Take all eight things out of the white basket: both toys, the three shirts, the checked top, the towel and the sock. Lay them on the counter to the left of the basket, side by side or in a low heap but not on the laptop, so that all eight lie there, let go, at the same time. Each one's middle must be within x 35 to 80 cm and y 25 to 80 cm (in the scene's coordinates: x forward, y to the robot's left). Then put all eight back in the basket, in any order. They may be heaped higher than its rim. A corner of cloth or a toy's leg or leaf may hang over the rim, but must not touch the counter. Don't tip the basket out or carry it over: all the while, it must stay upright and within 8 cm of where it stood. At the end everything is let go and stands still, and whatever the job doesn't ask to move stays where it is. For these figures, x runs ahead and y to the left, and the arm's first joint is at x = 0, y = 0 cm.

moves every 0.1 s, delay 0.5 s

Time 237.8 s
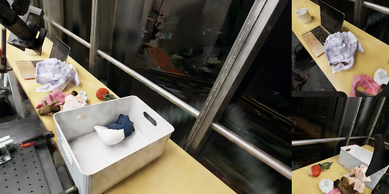C529 R388572422488560579599517503062

R487517523506506528500
R488525523504506529500
R489532525502506529505
R488540526501505529505
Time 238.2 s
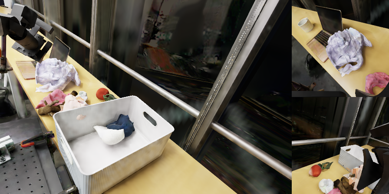C529 R385578426482554582591541494063

R488546526500504528500
R488547525500504528500
R491534519501503522500
R493531517502502519500
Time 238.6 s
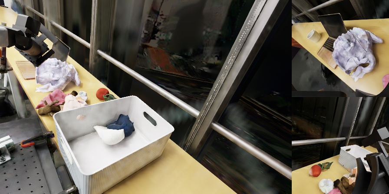C529 R382582432475545586577563489065

R494526516503502516500
R494526516504501515500
R494530513502501513500
R495530509501500511500
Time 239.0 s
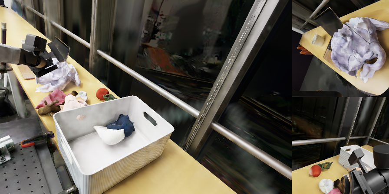C529 R379595438470541586560578484068

R495527506500500508500
R496522504501499507500
R496519503501499506500
R496519503501499505500
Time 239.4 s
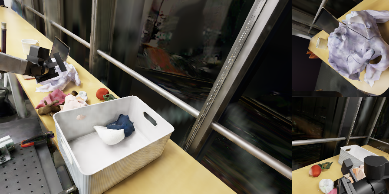C529 R377603444466534588546587484068

R496521503500499504500
R496522502500499504500
R496521502500499504500
R496516501500499503500
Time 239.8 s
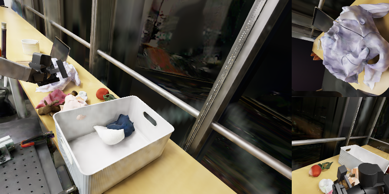C529 R376607445465532588540590483068

R497513500
R497510500
R498510500
R498510499
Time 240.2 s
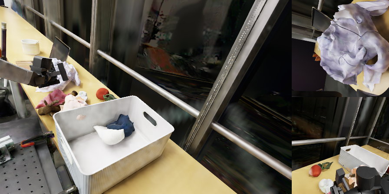C529 R376610447465530589537591483068

R498510499
R498510499
R498509498
R499507498
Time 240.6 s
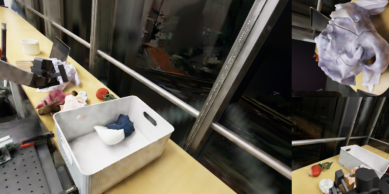C529 R376611447465530589536592483068

R499505498
R500504498
R500503499
R500503499
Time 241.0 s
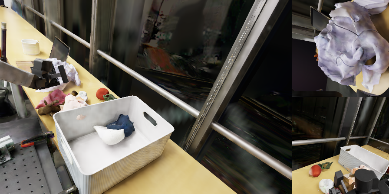C529 R375612447464529589536592484068

hold
hold
hold
hold
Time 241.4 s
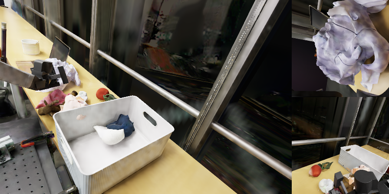C529 R375613447464529589535592484068

R498510506
R496521512
R493525521
R490520527
R489510525501500500505
R489514520498501500505
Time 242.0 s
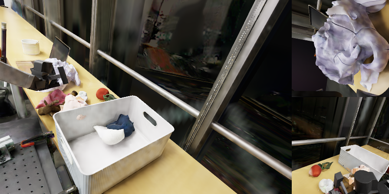C529 R375614447464529588535592484068

R490517516496501500500
R491520513494501501500
R492521511493502501500
R494522505492502501500
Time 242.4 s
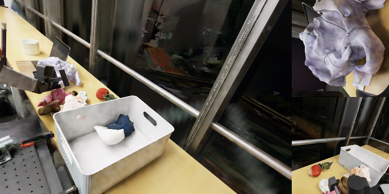C529 R374619453463527589536593487066

R494523504491502501500
R494524504491502501500
R493524506491502501500
R493526506491502501500
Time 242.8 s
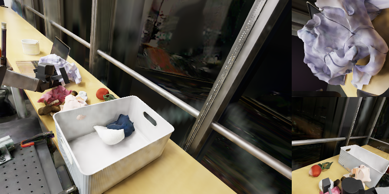C529 R371618459462523590536593492069

R493526505491502501500
R494526501490502501500
R495526498490502501500
R496526497490502501460
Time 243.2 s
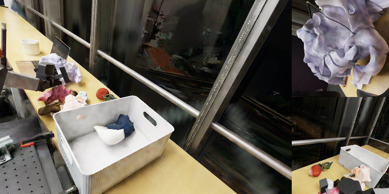C529 R371618461462522590536593492069

R496525497490502501460
R496523498491501501460
R496511499495501500466
R500504500498501499483
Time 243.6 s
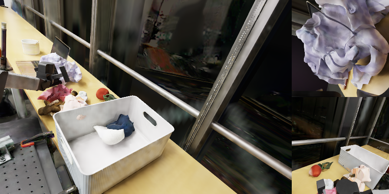C529 R370618463462522590537593493069

R504506500498501498488
R507509499498502497491
R507509499498502497491
R505509499498501498491
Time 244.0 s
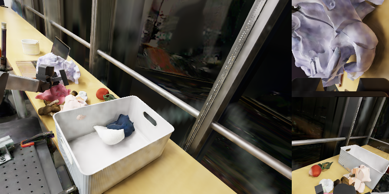C529 R368624463462527588534593486015

R504509499498501498491
R504508499498501498491
R504508499498501498491
R503508499498501498491
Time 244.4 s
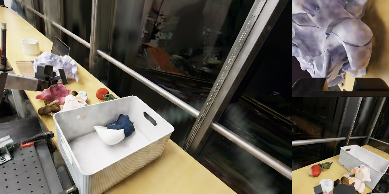C529 R367623463461527588533593487010

R503508499
R503508499
R503508499
R503508499
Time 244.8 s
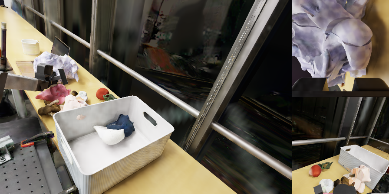C529 R367623463461527588534593487010

R503508498
R503508498
R503508498
R503508498497501500492
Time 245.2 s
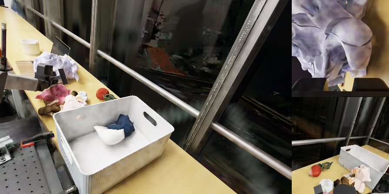C529 R367623463461526588534593487009

R503508498497501500492
R507503494497501499492
R511497491497502497492
R517494486497502496492
R523490484498503496492
R521487490500503498492
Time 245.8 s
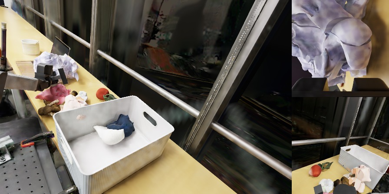C529 R367623463461526588535593488009

R523481493503503499493
R521476496505503499493
R516465497508501501493
R510458500509501503493
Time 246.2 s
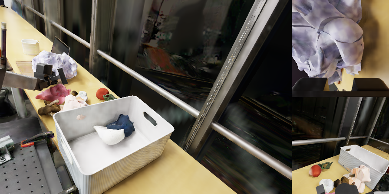C529 R368624460463532587538591483008

R508455502510500504493
R508454503511500505493
R508452503512500505493
R508451504512500505493
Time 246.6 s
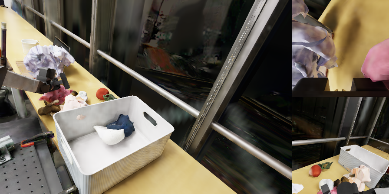C529 R375631454468541586544586475008

R508450504512500505493
R506449506513500506493
R503448508513500506493
R501448510514499506493
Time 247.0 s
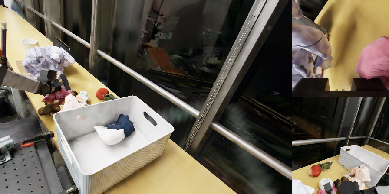C529 R378633452470543585545585473007

R500448511514499506493
R499448511514499506493
R499448511514499506493
R499449511514499506493
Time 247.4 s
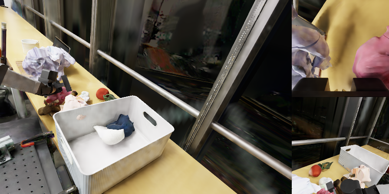C529 R380633450471545585546584471007

R499452512513499505493
R497457512513498503493
R494464510512498501493
R493474509510498500493
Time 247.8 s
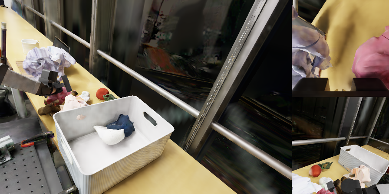C529 R381633450472544585545584471007

R494485506506498499493
R496493504504498499494
R497494504504499499494
R498494504503499499494
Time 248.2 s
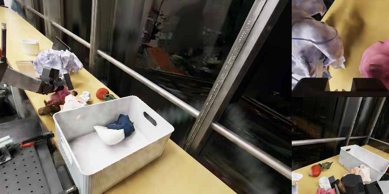C529 R383626451471539587541588474007

R498496503503499499494
R498497502
R498500501
R498502500
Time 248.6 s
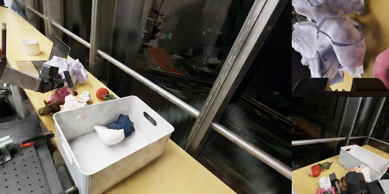C529 R382622452470535589540589478007

R499503500
R499503500
R499503500
R499504500
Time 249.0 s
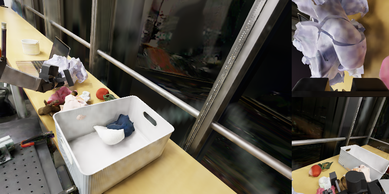C529 R382620453470532590540589481007

R499505499
R499505499
R500505499
R500505499
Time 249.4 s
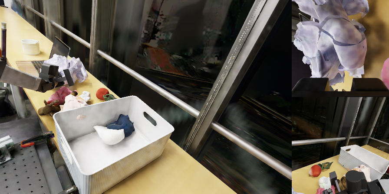C529 R382620453470532590541590482007

R501504499
R501504499
R501504499
R501504499
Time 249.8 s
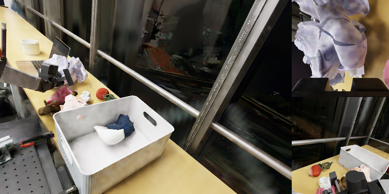C529 R382619453470532590541589482007

R500504499
R501504499
R500504499
R501504499
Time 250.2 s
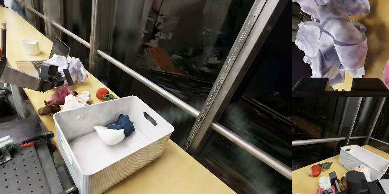C529 R382619453470532590541589482007

R501504499
R500504499
R501504499
R501503499
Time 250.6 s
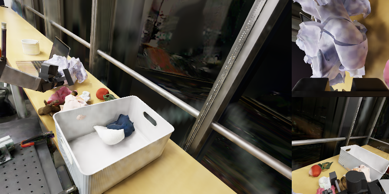C529 R382619453470532590541589482007

R500503499
R500504499
R500504499
R500503499
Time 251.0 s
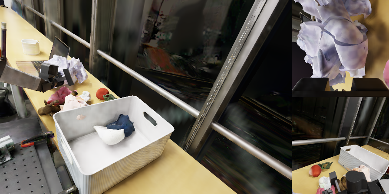C529 R382619453470532590541589482007

R500503500
R500503499
R500503499
R500502500
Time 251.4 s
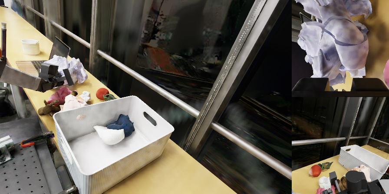C529 R382620453470532590541589482007

R500502500
R500502500
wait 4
R500500500499500500540
R500500500499500500540
R500500500499500500536
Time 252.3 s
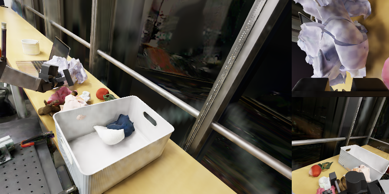C529 R382620453470532590541589482007

R500500500499500500514
hold
hold
hold
hold
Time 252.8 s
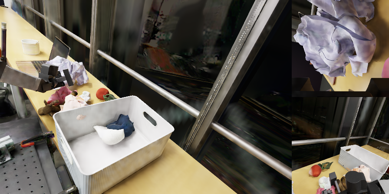C529 R382620453470532590541589482043

R500498501
R503494491
R507490480
R510479467500500498500
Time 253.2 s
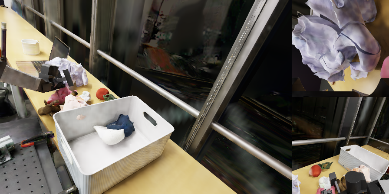C529 R382621453470533589541589481048

R513458461502500496500
R516428468504501490500
R514432482506501490500
R511427485505500486500
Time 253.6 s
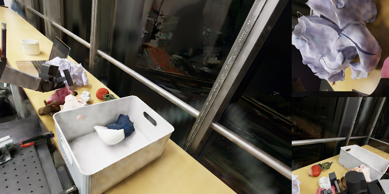C529 R382622452470534589541589480048

R513437478500500482500
R516443471494501478500
R521445466493501476506
R524447463493501474506
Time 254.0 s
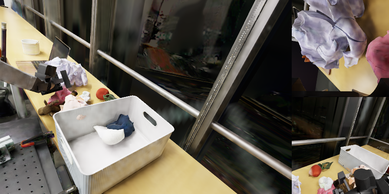C529 R384613441471539588546586477048

R528456459492501474505
R532467457490501474500
R527482465491502481500
R528485463490502481500
